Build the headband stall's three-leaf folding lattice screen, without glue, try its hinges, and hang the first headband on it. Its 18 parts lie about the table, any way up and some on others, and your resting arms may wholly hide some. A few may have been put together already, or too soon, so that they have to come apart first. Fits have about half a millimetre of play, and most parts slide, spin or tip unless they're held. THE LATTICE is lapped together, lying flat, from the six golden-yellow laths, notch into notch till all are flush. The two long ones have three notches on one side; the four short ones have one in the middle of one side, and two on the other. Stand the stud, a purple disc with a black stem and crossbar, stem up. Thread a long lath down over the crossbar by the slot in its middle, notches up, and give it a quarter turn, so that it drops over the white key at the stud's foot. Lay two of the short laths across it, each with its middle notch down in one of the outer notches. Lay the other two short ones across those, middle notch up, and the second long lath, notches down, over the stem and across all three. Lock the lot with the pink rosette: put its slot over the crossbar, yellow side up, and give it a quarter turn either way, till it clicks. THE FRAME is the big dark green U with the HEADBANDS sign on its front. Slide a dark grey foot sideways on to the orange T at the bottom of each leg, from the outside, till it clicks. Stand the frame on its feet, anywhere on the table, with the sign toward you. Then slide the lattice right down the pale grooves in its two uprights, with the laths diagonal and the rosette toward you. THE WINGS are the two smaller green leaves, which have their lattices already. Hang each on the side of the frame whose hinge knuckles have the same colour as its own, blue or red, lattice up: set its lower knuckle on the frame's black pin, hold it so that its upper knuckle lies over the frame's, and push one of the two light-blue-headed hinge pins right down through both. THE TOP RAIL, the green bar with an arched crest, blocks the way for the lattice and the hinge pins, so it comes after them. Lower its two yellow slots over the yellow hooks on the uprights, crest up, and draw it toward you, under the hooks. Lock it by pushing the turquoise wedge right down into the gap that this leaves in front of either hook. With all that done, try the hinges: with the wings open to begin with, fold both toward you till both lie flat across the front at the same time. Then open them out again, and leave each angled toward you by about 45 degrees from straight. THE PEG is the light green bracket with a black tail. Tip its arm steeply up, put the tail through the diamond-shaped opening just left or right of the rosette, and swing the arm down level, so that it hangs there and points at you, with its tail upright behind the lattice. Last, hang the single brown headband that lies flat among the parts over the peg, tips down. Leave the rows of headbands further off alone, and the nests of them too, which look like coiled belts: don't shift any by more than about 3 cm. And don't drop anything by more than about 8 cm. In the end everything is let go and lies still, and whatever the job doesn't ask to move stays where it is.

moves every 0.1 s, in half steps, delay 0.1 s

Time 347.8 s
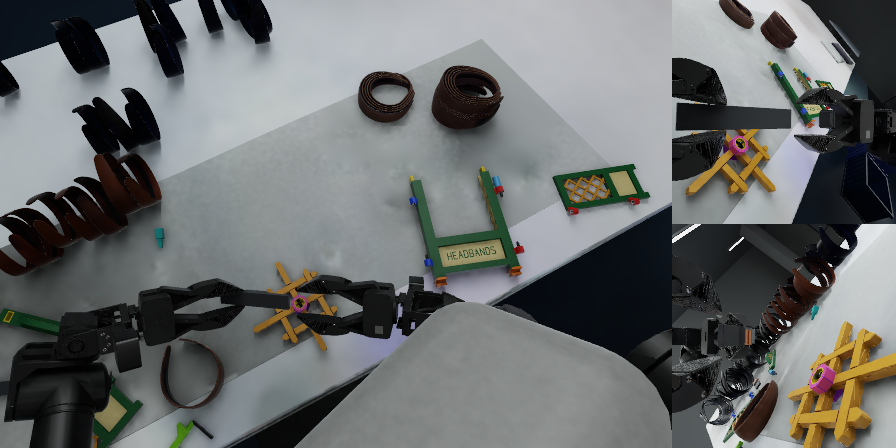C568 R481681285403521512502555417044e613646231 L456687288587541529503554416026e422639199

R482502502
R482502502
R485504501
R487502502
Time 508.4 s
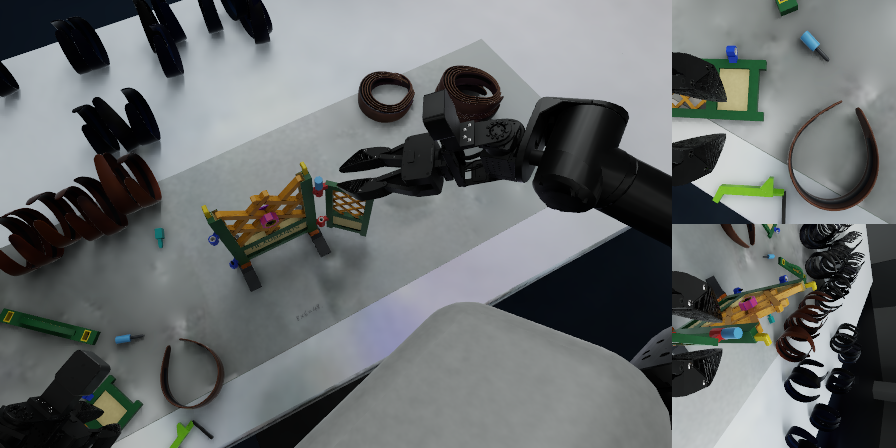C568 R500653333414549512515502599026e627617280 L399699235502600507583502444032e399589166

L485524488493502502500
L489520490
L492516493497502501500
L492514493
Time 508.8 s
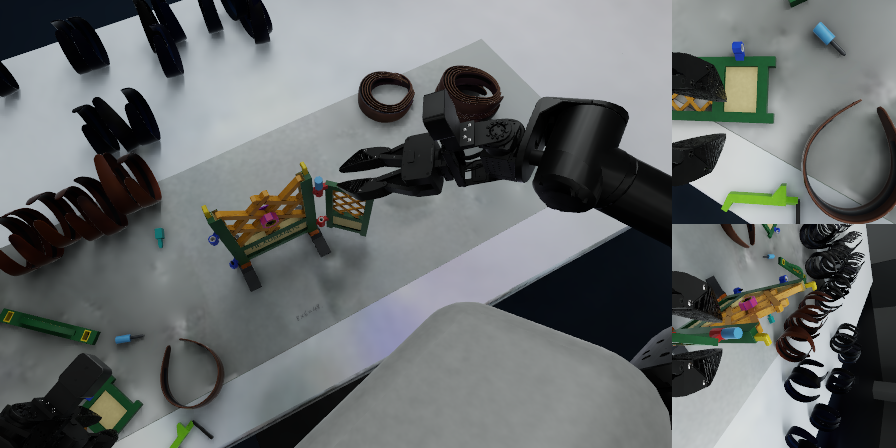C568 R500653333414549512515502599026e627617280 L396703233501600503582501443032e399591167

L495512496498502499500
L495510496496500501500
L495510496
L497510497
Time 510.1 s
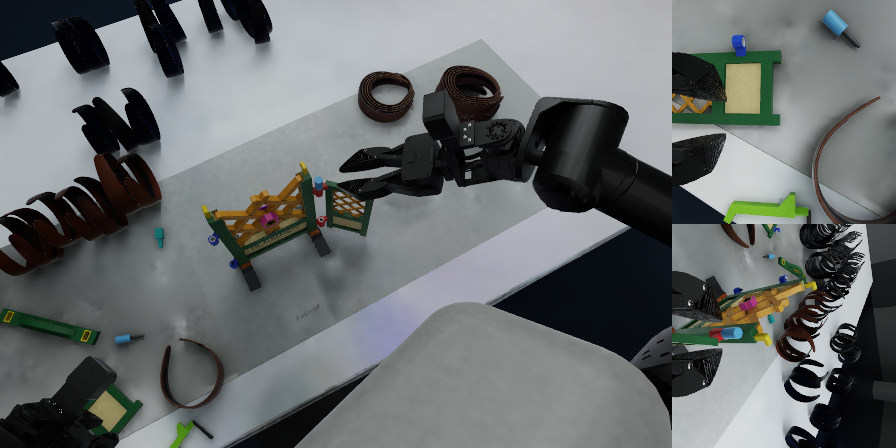C568 R500653333414549512515502599026e627617280 L394710231500600500581500441032e399593170

L503524499498500499495
L502520501
L502516501
L500514500
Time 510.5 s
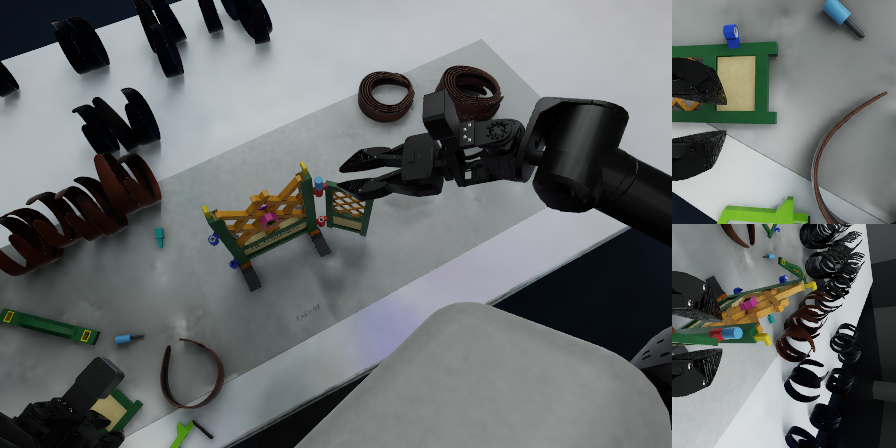C568 R500653333414549512515502599026e627617280 L394714231500600500581500441026e399595171

L500512500
L500512500
L500512500
L500510500
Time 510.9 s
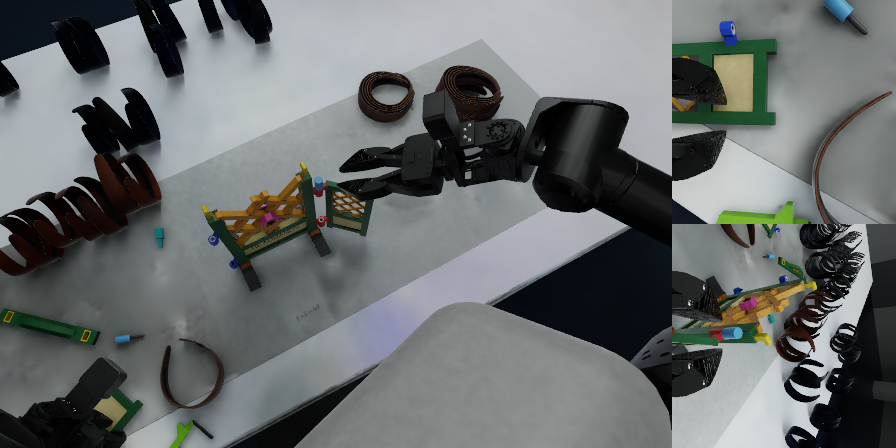C568 R500653333414549512515502599026e627617280 L394716231500600500581500441026e399596172

L502506501500500500474
L502506501500500500474
L505506498500502500482
L503504497500502500487
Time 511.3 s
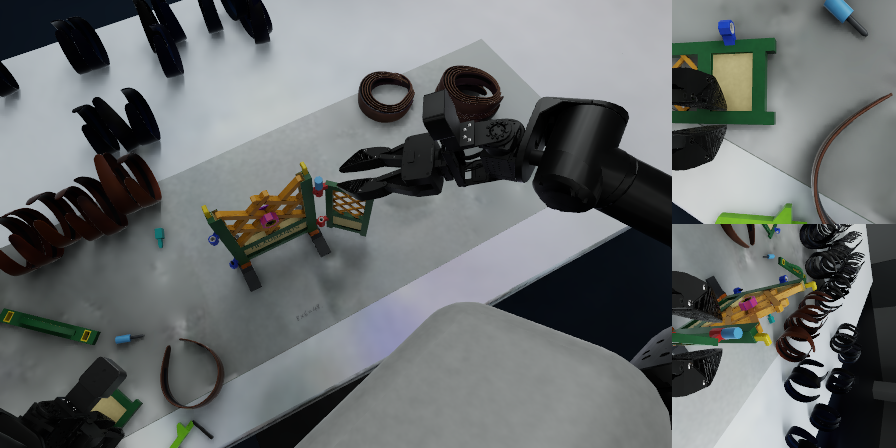C568 R500653333414549512515502599026e627617280 L394716231500600500581500442014e399596172

L503504497500500500487
L503504499500500500487
L503504499
L503504497
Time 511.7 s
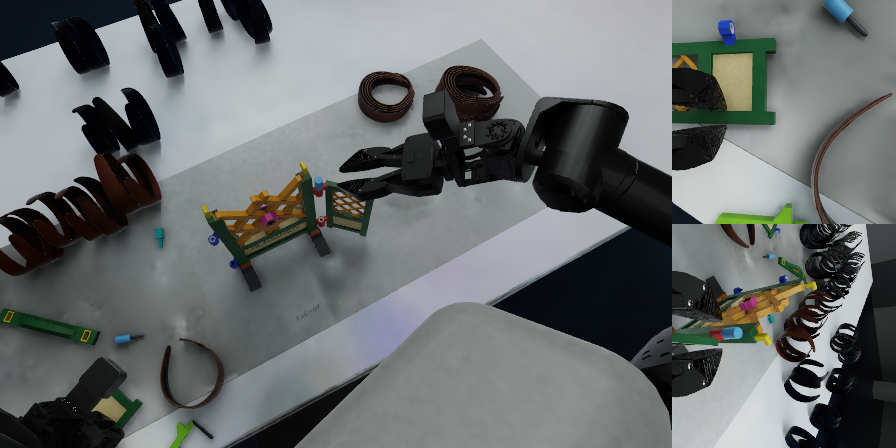C568 R500653333414549512515502599026e627617280 L394716232500600500581500442014e399596172

L503504497
L503504499
L503504499
L503504497
L503504497
L503504499
L503504499
L503504497
L503504497
L503504499
L503504499
R500500489497502501500 L503496497
R500498477493504502500 L503490497
R499500468490504503500 L503484499
R500500470492504504500 L497480503
R501502475492504504500 L496482505
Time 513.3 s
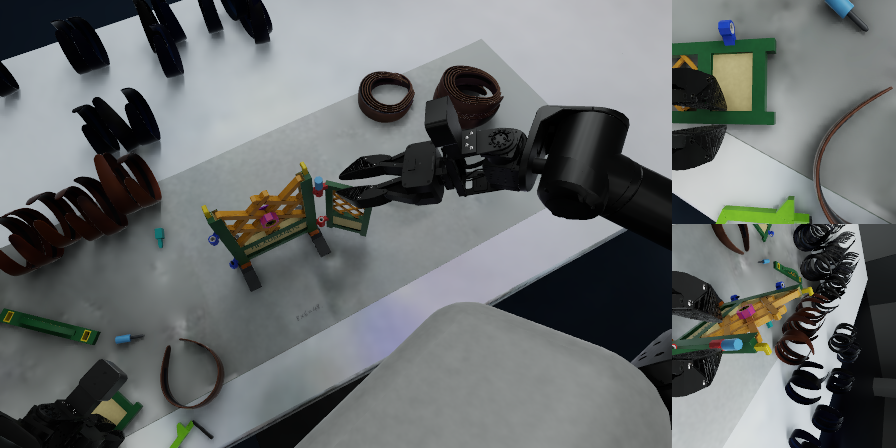C568 R500653329413548512517507598026e629617278 L395715230501600499581499441014e399595171

R500500477492504504500 L497476508
R499500478492504504500 L502470507
R497500478495504502500 L503466510
R497500478495504502500 L503468510
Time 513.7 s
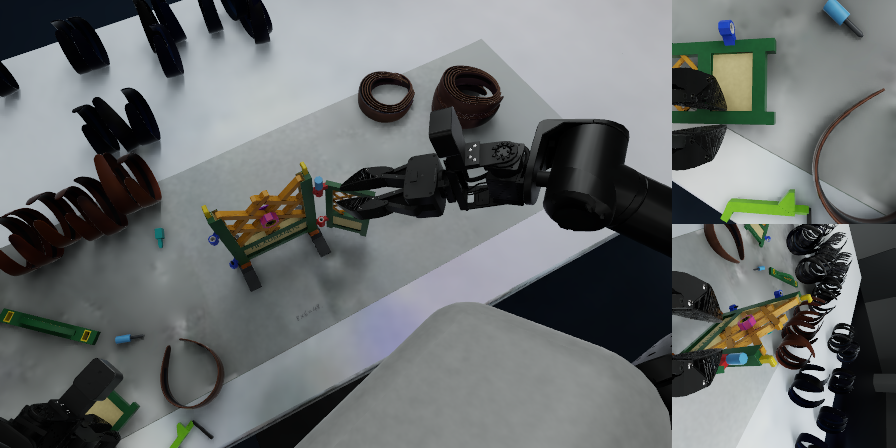C568 R500653324413547512520512597026e630617275 L395711230500600499581499441014e399594170

R496500475492504504500 L503468510
R497500478492504504500 L503466510
R499500485495502502500 L501474509
R499500485495502502500 L506480513505498498490
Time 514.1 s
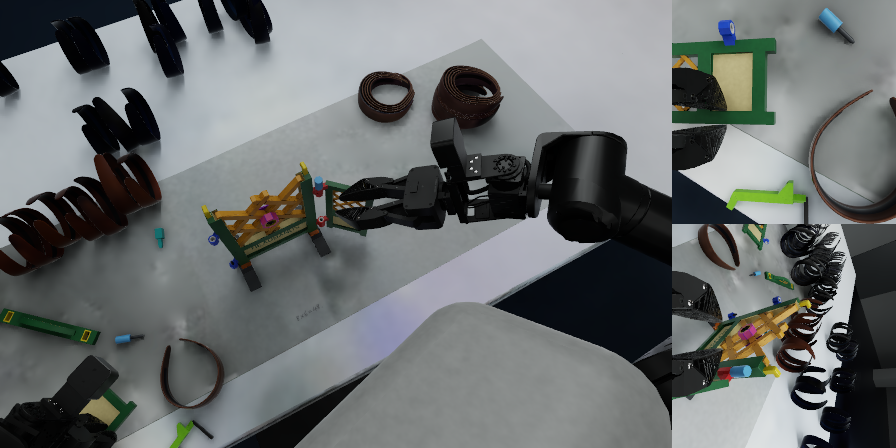C568 R500653320412546512522517596026e631618273 L396705231500600499581499441014e399592169

R496500482494504504500 L513480516506496496490
R496502477492504504500 L515476518506496496490
R497502478492504504500 L514476520505496498490
R497502478494504504500 L512476519505496498490
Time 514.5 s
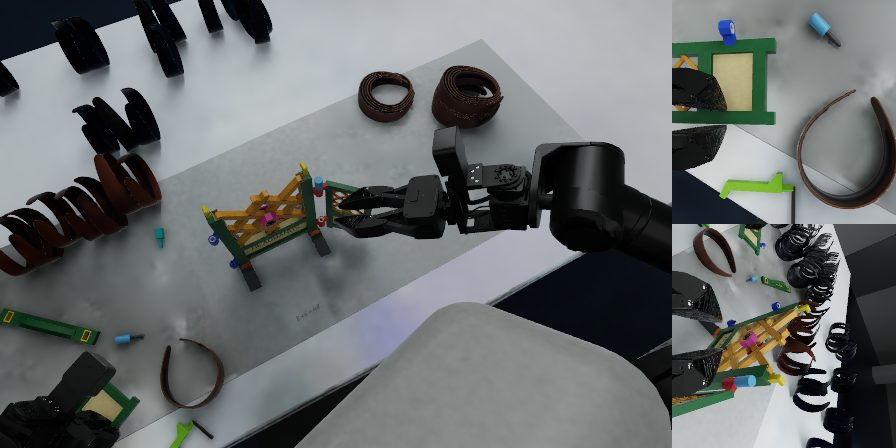C568 R500654316412545512524521595026e632619271 L400701233504600502583498444014e399590168

R497502478492504504500 L516476521506496496490
R497502484495502502500 L508482514
R498502487495502502500 L509488516503498499490
R497504484495504502500 L517490519503496499490
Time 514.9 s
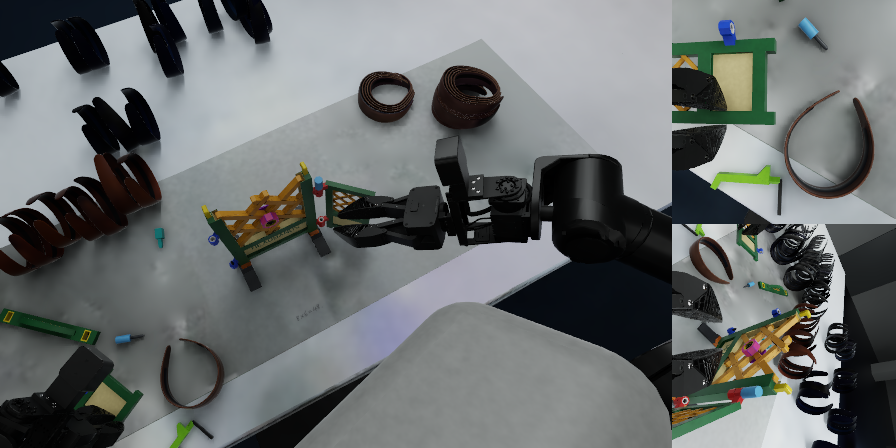C568 R499654312411544512526525593026e633620268 L403698235506600504584497446014e399590168

R494504481494504504500 L523490525505496498490
R495504479492504504500 L521488525506498496490
R497506480492504504500 L519488524503498497490
R495504479492504504500 L521490525505498498490
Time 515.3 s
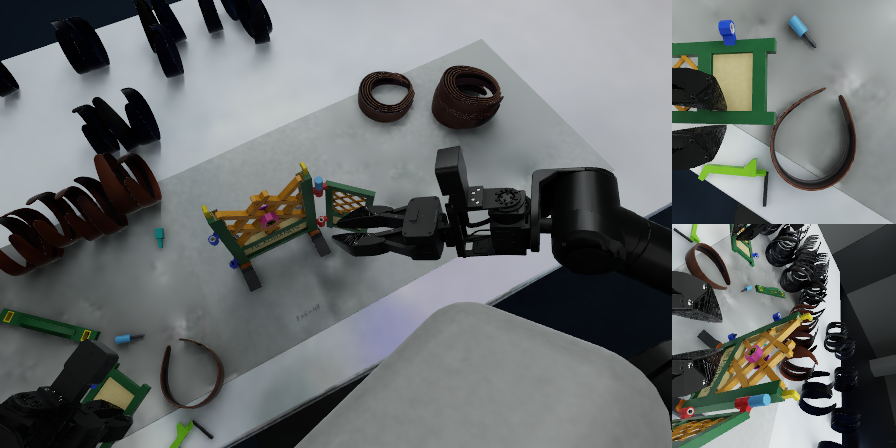C568 R499655309411543513528530591026e633622265 L407697238509599506585496448014e398590169

R497504486495504502500 L518492521
R495504485495502502500 L515492518503498497490
R494506483494504504500 L520492520503496497490
R493508478492504504500 L521492525505496498490
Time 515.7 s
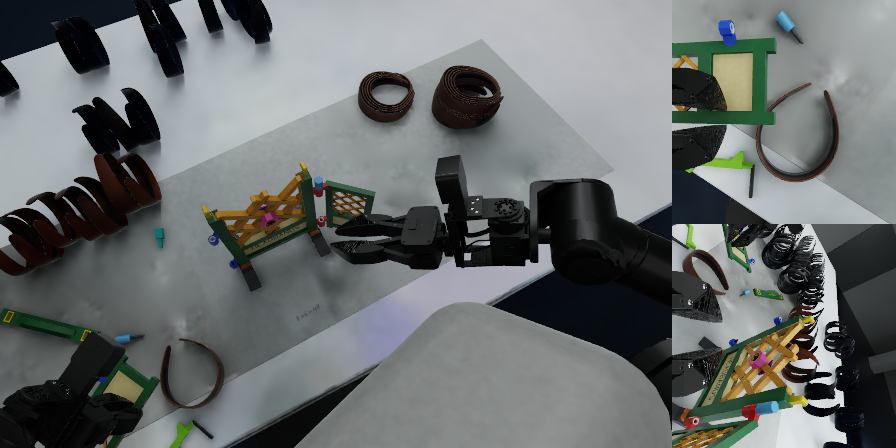C568 R498656306410542514529534589026e633623262 L411696241511599508586494450014e398591171

R496512477492504504500 L521492525
R494510481492504504500 L521494525503498497490
R495510479492504504500 L523492525504498495490
R495506485 L512494519
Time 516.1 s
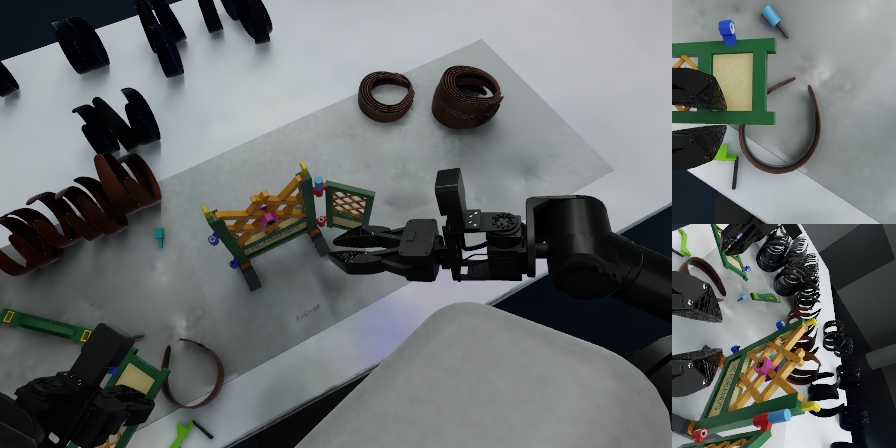C568 R497658302409540514531539587026e633625258 L416695245513599510587493451014e398592173

R495508485495502502500 L512494519504498499490
R493510485493504502500 L518492521505496498490
R492512480493504502500 L522492523503496497490
R490512479492504504500 L520492522503496497490
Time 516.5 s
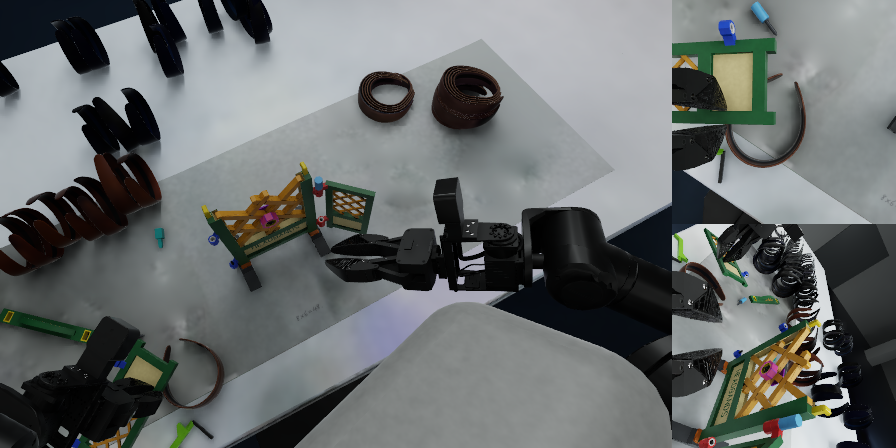C568 R496660299409539515532543584026e632627256 L420694248515598512588492453014e397593175

R492512480492504504500 L522492523505496498490
R492512480492504504500 L520492522505496498490
R494508487 L515494516e502514507
R494510487495502502500 L515494518503498497490e502516507
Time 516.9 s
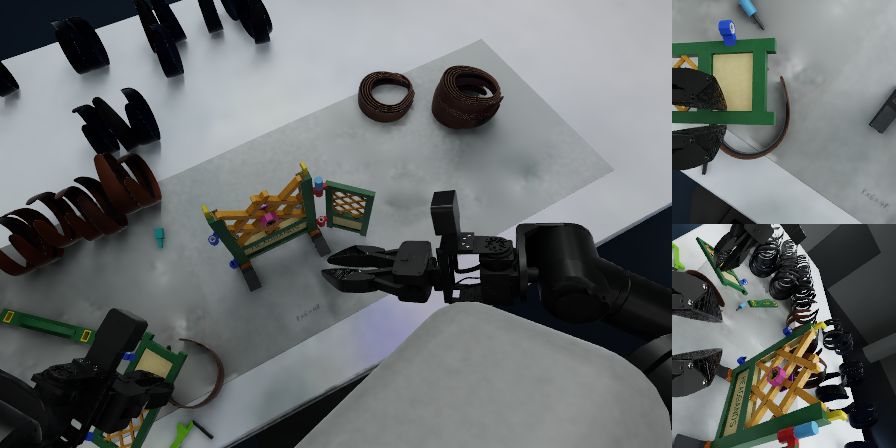C568 R494662296409538515533547582026e631629252 L424693251517597515589491455014e397594177

R492510486495504502500 L520492520503496497490
R492514482492504504500 L522490521504496495490
R492514482492504504500 L520490520504498495490
R492516482492504504500 L520490522503496497490
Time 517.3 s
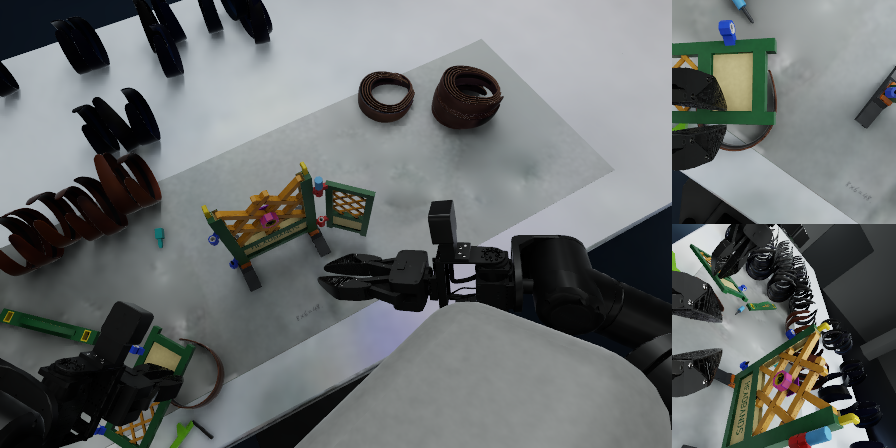C568 R493663293408537516534551579026e630631249 L429692254519597517590489457014e397596179

R491516484492504504500 L522490523503496497490
R494514487493502502500 L515492518
R493512489493504502500 L513492517505498498490
R492514486493504502500 L518490519506496496490
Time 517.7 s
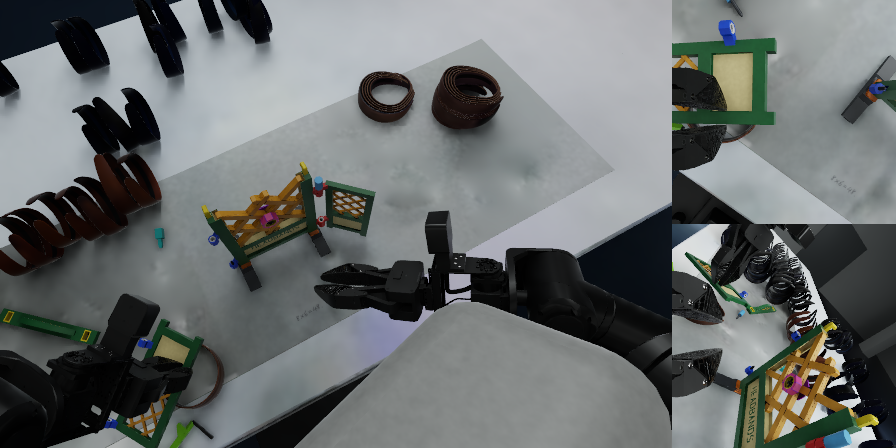C568 R491666290408536516535555576026e629633246 L433691258521596519590488459014e397598181

R489516483493504502500 L520488520504496495490
R490516486493504502500 L522488521503496497490
R491516484492504504500 L522488523503496497490
R491516484492504504500 L522488523504496495490
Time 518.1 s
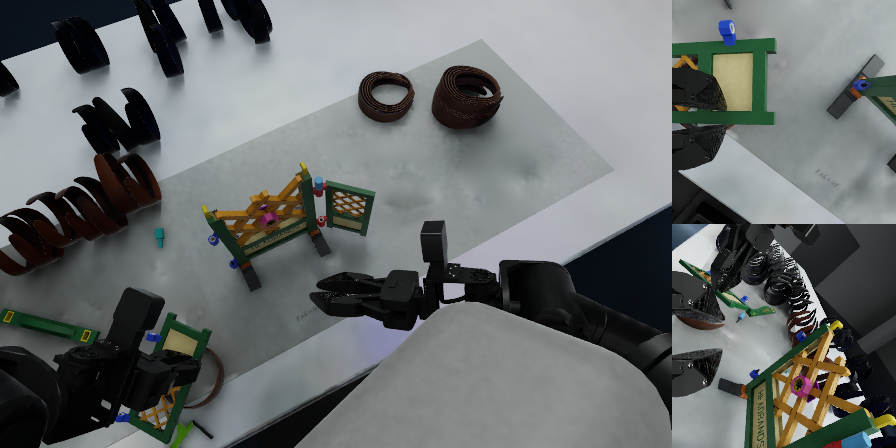C568 R490668288408535517536559572026e628635243 L437689261523595521591486461014e397599182

R492512486495502502500 L513490517
R491512488495502502500 L513490517505498498490
R490512486493504502500 L517488519505496498490
R487516483492504504500 L522488521504496495490
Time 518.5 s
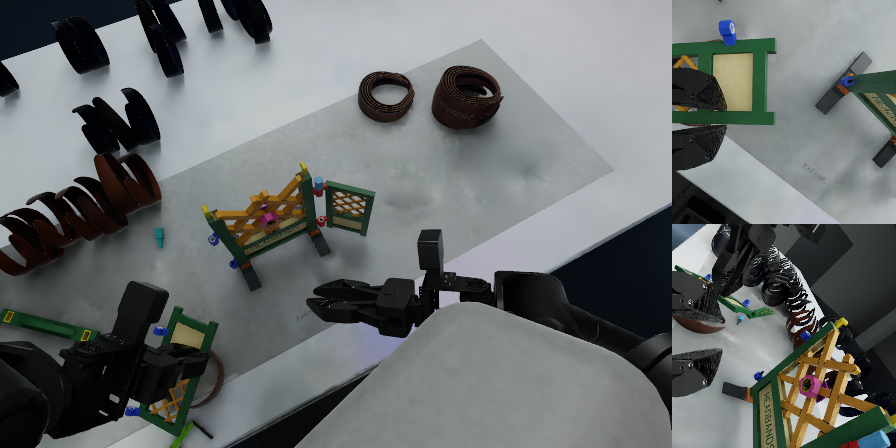C568 R488670285408534518536562569026e626636239 L440687264525594524592485463014e397600184

R488514485492504504500 L524488522504496495490
R489516483492504504500 L520488522505496498490
R489514483492504504500 L520488522506496496490
R491512484493502502500 L515490516
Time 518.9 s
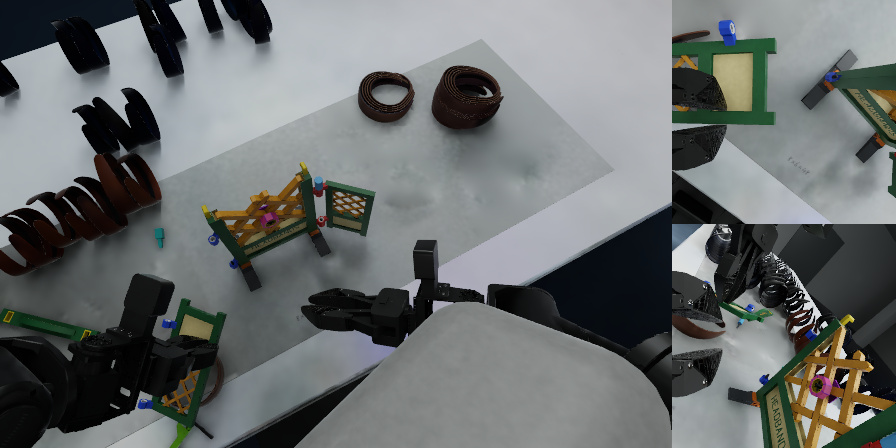C568 R486673282407532519537567565026e624638236 L445685268527592527592483466014e398601185

R490510488495502502500 L516490514503498497490
R490512488495504502500 L521488518503498497490
R488514485493504502500 L522488523504496495490
R487514483493504502500 L521488525504496495490
